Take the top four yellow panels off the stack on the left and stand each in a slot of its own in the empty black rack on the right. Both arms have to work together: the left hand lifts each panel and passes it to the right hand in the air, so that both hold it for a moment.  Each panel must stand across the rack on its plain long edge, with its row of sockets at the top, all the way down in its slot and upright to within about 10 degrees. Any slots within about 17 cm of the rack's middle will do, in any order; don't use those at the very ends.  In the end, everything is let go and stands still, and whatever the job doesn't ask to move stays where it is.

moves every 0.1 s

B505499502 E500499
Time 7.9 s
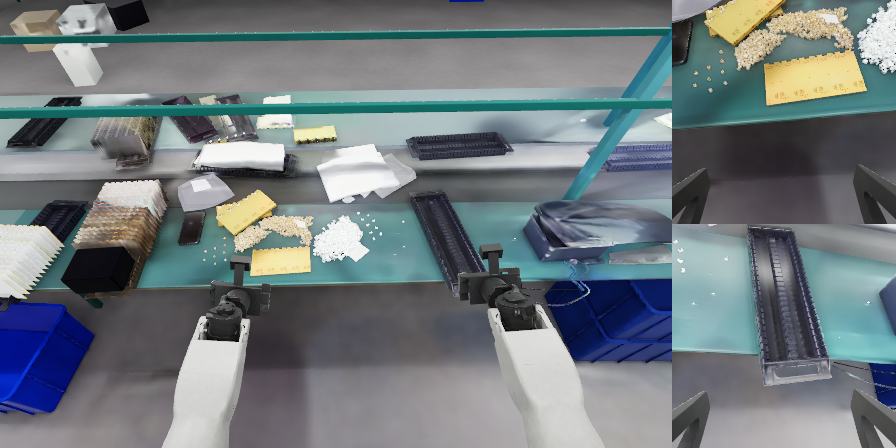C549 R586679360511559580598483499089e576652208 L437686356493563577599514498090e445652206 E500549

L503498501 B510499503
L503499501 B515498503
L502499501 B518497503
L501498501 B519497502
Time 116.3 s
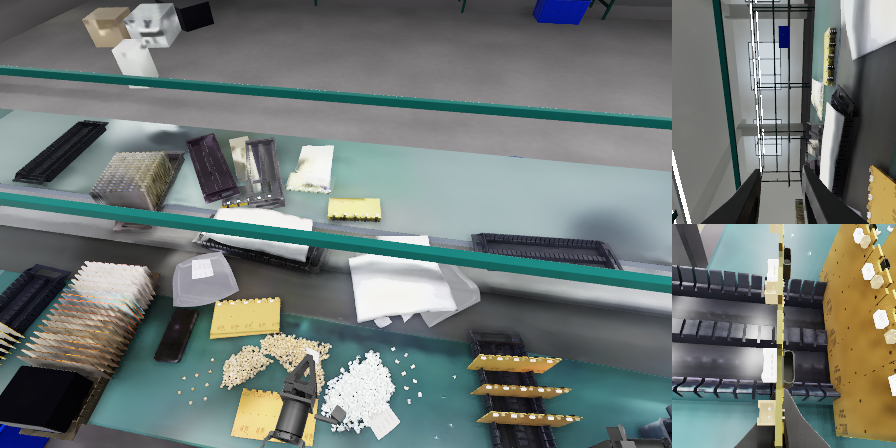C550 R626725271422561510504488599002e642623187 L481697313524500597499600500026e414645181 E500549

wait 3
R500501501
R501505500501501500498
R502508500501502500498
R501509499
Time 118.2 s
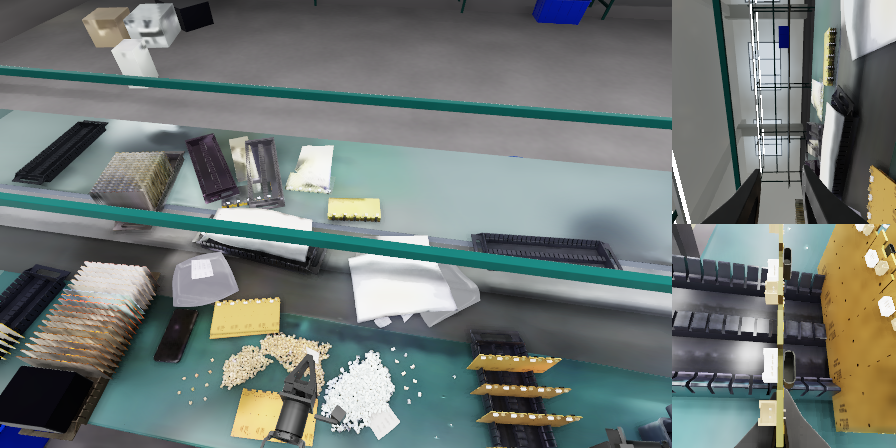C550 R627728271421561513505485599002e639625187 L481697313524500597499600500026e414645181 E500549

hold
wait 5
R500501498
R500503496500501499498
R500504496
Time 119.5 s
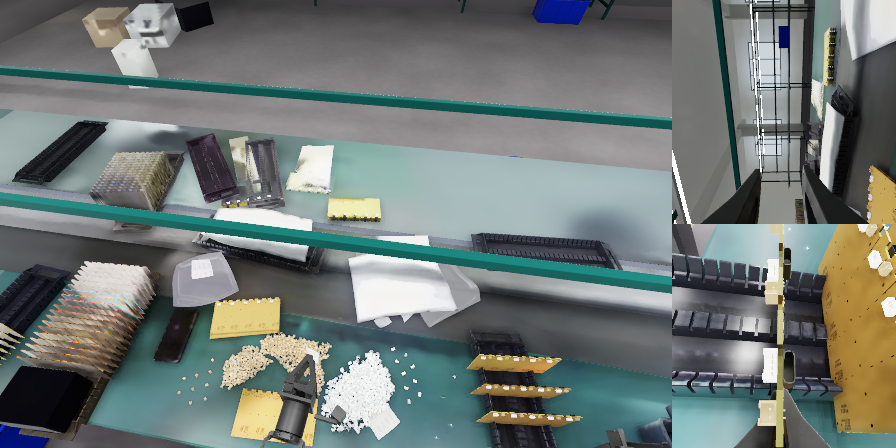C550 R627728271421560514505483598002e639625186 L481697313524500597499600500026e414645181 E500549

R501504492
R501504491498501498498
R501505491
R501505490
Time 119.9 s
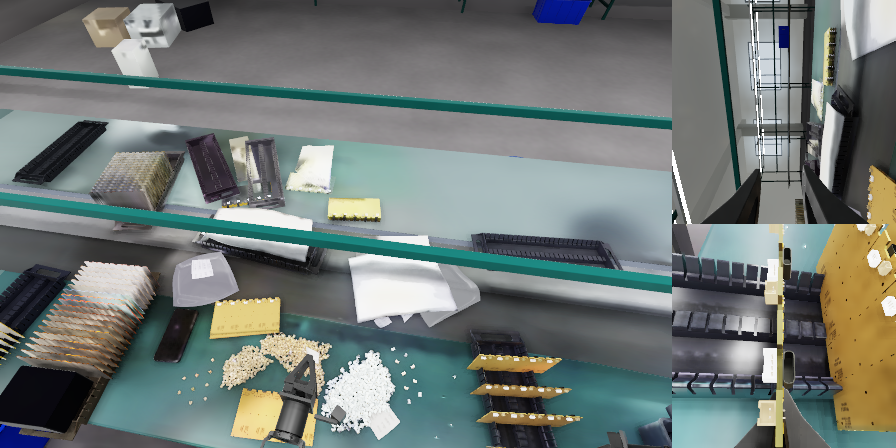C550 R627728271422561516507482598002e639625185 L481697313524500597499600500026e414645181 E500549

R501505490
R501506489
R501506489
R501507491497501499498
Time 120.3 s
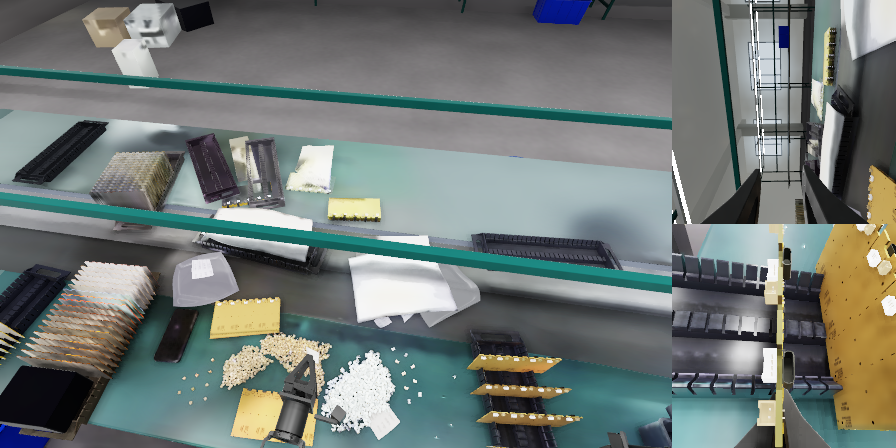C550 R627728271422560517508482598002e639625184 L481697313524500597499600500026e414645181 E500549

R501508493496502499498
R501508495496501499498
R501508496495501498498
R501507498495501498498
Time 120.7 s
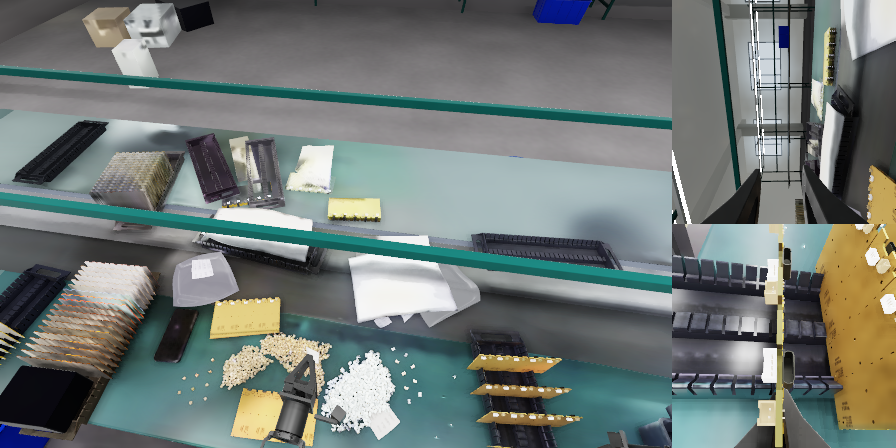C550 R627728271422560516508484598002e639625185 L481697313524500597499600500026e414645181 E500549

R501506499495500498498
R501504499496499498498
R501504497495498498498
R501504497496498498498
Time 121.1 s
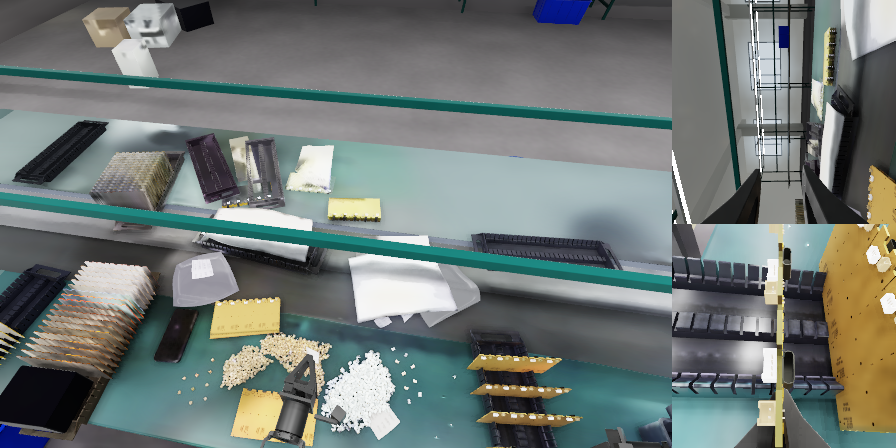C550 R627728271422562512506487599002e640625186 L481697313524500597499600500026e414645181 E500549

R501503499497498498498e498503503
R501503498497499498498
R501504499497501498498
R501504499497503498498
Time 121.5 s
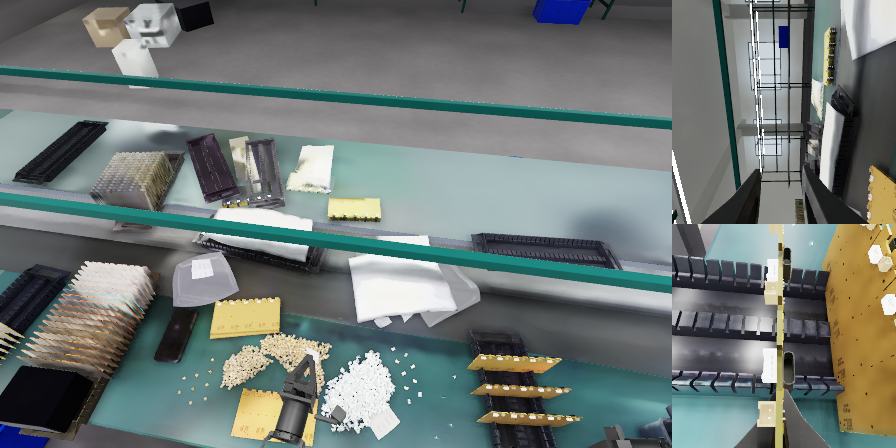C550 R627728271423563510504490599002e639626187 L481697313524500597499600500026e414645181 E500549

R501504499497504497498
R501504499497503497498
R500505499498502498498
R500505499
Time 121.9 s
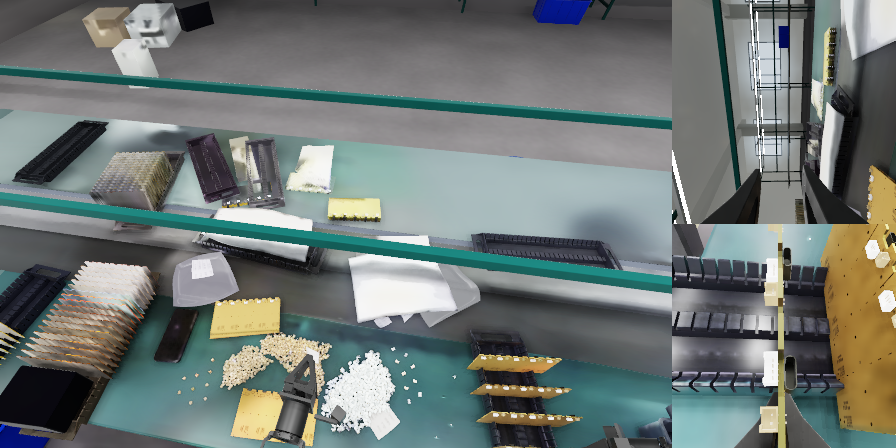C550 R627728272424564510506491599002e639625186 L481697313524500597499600500026e414645181 E500549

R501504499
R501504498
R501503498
R500500500500500500498
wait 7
R500501497
R500501496
R500501495501501500498
R500500493
R500501492501500499498
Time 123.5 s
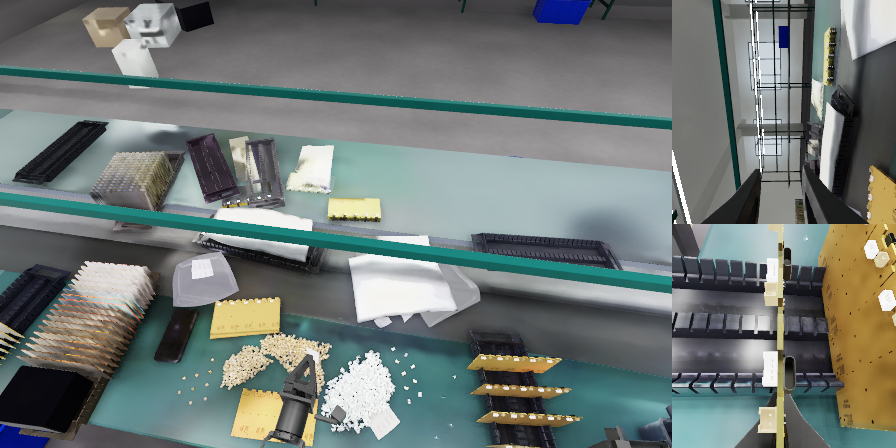C550 R627728271424564513508489599002e640625185 L481697313524500597499600500026e414645181 E500549

R500501491
R500502491501499500498
R500504491
R500505491
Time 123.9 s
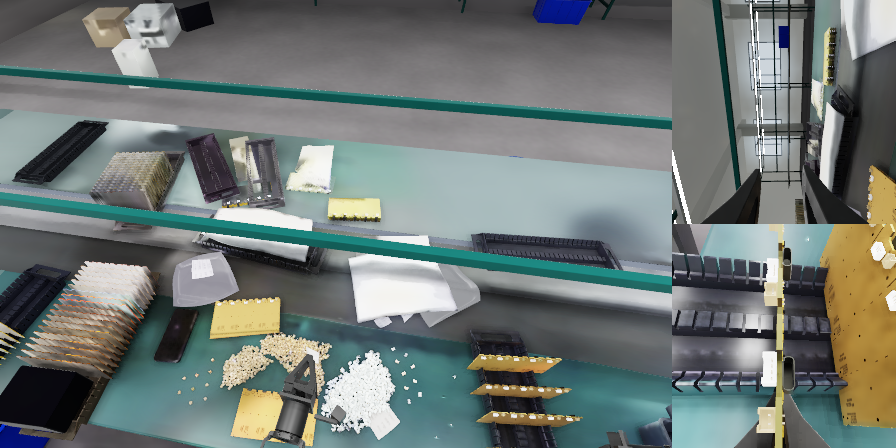C550 R627728270424563515508487599002e639624183 L481697313524500597499600500026e414645181 E500549

R500505491
R499505489500499499498
R500504488
R499504487
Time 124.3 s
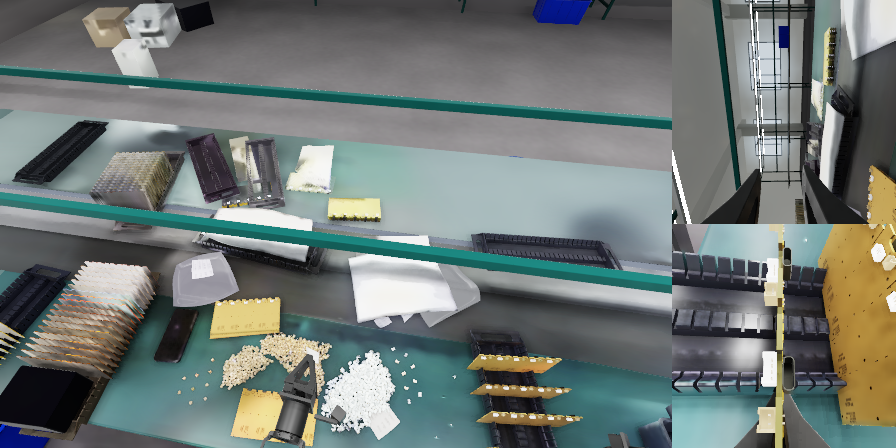C550 R627728270424563517509484598002e639624182 L481697313524500597499600500026e414645181 E500549

R500504487
R500504487498499499498
R499504488
R499506486499498499498
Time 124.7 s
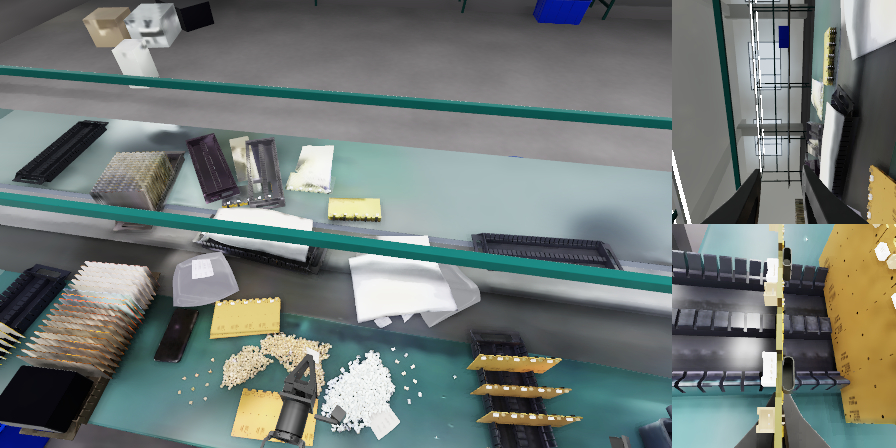C550 R628728269425563518510483598002e639624181 L481697313524500597499600500026e414645181 E500549

R499507486
R500507486498498499498
R500507486497498500498
R499507486497498500498
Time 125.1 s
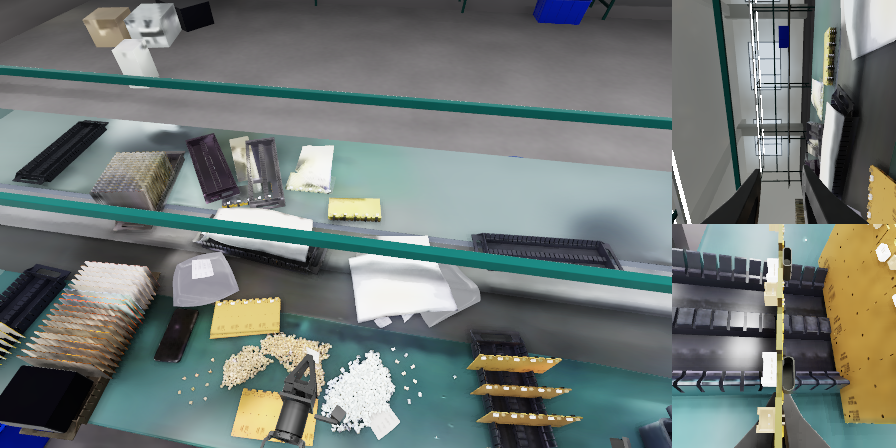C550 R628729269424562520510481598002e639624181 L481697313524500597499600500026e414645181 E500549

R499506486497498499498
R499506486497497499498
R499506486496497499498
R500500500500500500498
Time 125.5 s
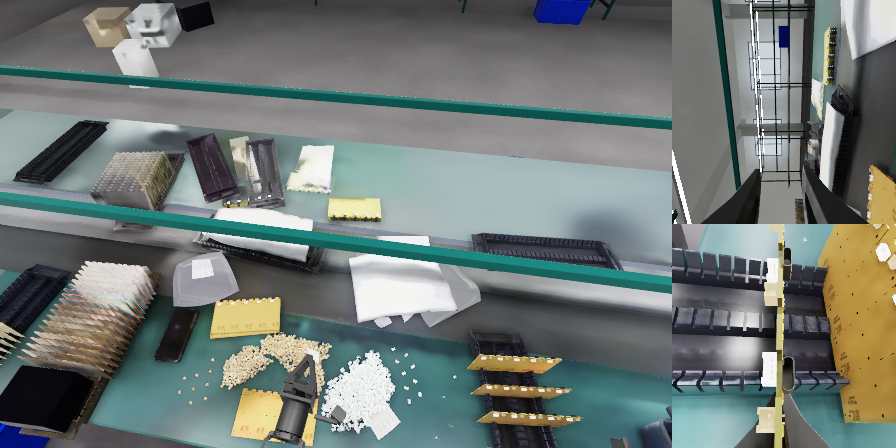C550 R628729268424562520510481598002e638624181 L481697313524500597499600500026e414645181 E500549

R500500500
R500501498
R500501498
R500501498
R500501498
R500501498
R499501498
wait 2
R500500501
R500500502498499501498
